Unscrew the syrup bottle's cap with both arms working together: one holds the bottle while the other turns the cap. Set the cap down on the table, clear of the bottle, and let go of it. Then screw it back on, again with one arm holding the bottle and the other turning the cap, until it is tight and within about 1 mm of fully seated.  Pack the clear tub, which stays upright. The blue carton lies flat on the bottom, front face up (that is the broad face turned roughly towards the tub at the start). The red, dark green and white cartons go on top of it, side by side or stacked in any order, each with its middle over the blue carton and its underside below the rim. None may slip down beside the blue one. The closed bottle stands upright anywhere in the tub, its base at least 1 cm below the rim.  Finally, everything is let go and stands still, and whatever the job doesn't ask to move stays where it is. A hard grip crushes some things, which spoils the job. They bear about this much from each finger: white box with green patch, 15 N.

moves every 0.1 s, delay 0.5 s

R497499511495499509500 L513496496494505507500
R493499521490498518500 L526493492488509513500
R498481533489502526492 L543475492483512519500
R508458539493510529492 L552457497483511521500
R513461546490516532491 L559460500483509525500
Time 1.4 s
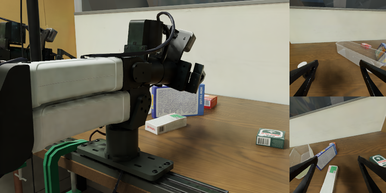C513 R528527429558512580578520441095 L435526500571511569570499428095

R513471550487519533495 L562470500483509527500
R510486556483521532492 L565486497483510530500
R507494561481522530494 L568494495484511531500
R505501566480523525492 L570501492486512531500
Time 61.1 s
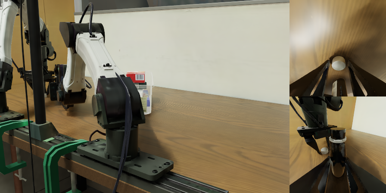C513 R416559529457511590590500544034 L396569540501600501544499590036

L502443515507499500490
L502420525512498500490
L502407527514498499490
L501406521512497499490
L513424504507497499490
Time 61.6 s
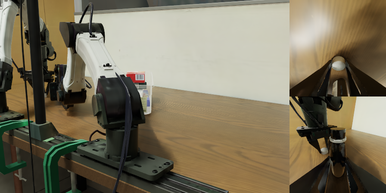C513 R416559529457511590590500544033 L396569539500600499544501590030

L525440491505497499490
L538465478502498500490
L544480474501498500490
L540495475501497500490
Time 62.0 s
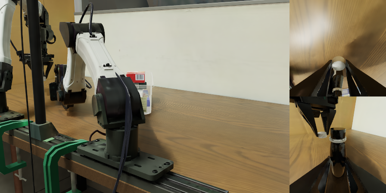C513 R416559529457511590590500544033 L396548541500600500543500590030

L534507475500495500490
L519515486502495499490
L510518498504495499490
L502509501504496499490
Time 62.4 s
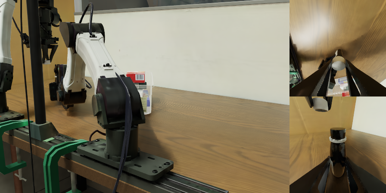C513 R416559529457511590590500544033 L405534537500600499544501590030

L501500500503497499490
L501495500503498499490
L501494500503499499490
L501494500503499499490
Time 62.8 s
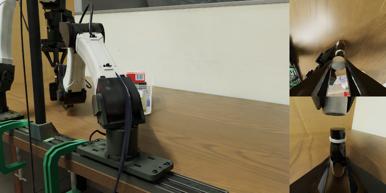C513 R416559529457511590590500544033 L416538530499600497544503590030

L501494500503499499490
L501495500
L501496500
hold
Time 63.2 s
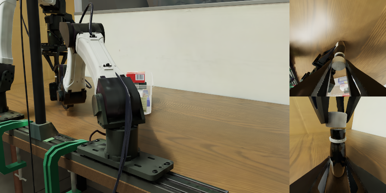C513 R416559529457511590590500544033 L416541530499600498542502591030

hold
hold
hold
L501500501
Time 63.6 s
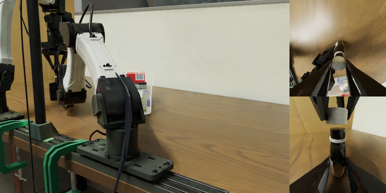C513 R416559529457511590590500544033 L416540530500600500541500591030

L502499503
L502501502
L501503502
L500507501499500500490
L499510498
L499512498
L499512499
L500509500
L500508501
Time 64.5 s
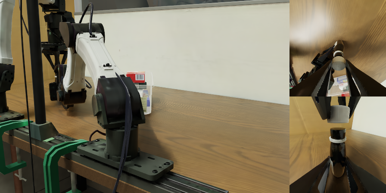C513 R416559530457511590590500544033 L417540530500600501541498591030

L500507500
L500507500
L499507500
L499506500
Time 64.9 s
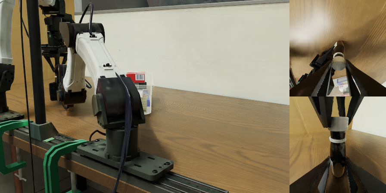C513 R416559530457511590590500544033 L417542530501600502541498591030

L499506500
L500506500
L500506500
L500504500
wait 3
L500502500500518500490
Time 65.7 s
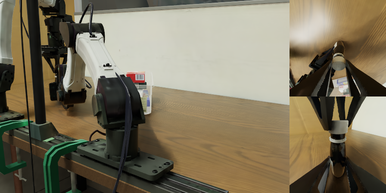C513 R416559530457511590590500544033 L417543530500600501541499591030

L500503500500536500490
L500504500500556500490
L501505500500568501490
L502506500500577501490
L502507500500581501490
L502505500500584501490
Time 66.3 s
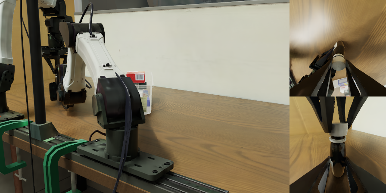C513 R416559530457511590590500544033 L417543530500600500543500590030

L502503500500586500490
L503501500500585500490
L503501500500584500490
L503501499500579501490
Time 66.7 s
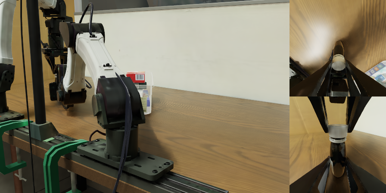C513 R416559530457511590590500544033 L417544531500600500590500545030

L503501499500574501490
L503501499500561500490
L503501499500550500490
L503501499500540500490
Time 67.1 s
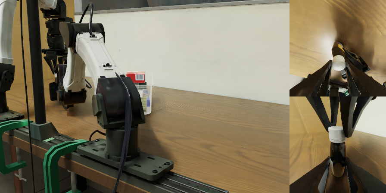C513 R416559530457511590590500544033 L417545531501600500594499467030

R499500499 L500500500500500500490
R498501498 L500500500500500500490
R498501498
R498501498
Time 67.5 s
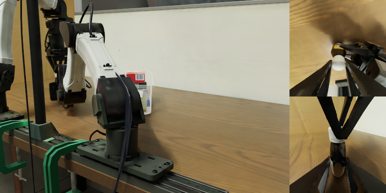C513 R416559530457511590590500543033 L417545530500600499560499420030

R498501498
R498501498
R498501498499499500517
R499501498499499500517
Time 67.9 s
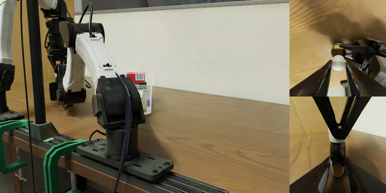C513 R417559530458511590591500542033 L417545531501600500549499413030

R506503486498500499529
R515505474497502498518
R525497458498502498511 L502487504502501499490
R531488449498503499500 L503473508504500499490
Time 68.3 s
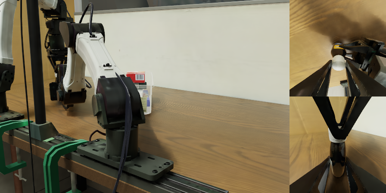C513 R417559530457511590590500543035 L417545531501600500549499413030

R527483455500503501500 L510448512507503498490
R522477466503503502500 L517425517511505496490
R513472485506503504500 L537426504511518495490
R507470497507503504500 L553437487509529496490
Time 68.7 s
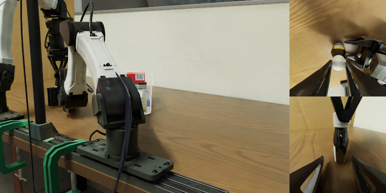C513 R419564523455515588589499546067 L417545531501600500549499413030

R503469504506503504500 L566453475508539496490
R502471505505503504500 L571461475510543495490
R502473505505503503500 L571465474512544493490
R503475505505503503500 L570467471511545493490
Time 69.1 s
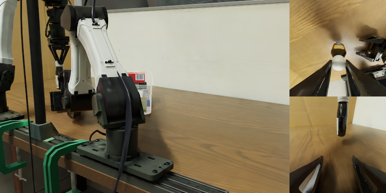C513 R426564507455518587589499546069 L420531532501600501545501411030

R503475505505503503500 L567467465511545493490
R503475505505503503500 L565467461511545492490
R503478504504503503500 L561467454511544492490
R503486503502503502500 L558466450511543492490
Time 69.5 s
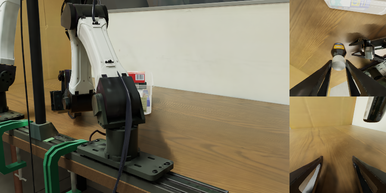C513 R427563506455517588589499546069 L441519523505600507505506400029

R503496502 L556467447511542491490
R503501501 L554467445510541491490
R502502500 L548484451507537496490
R502502500 L542499457504533501490
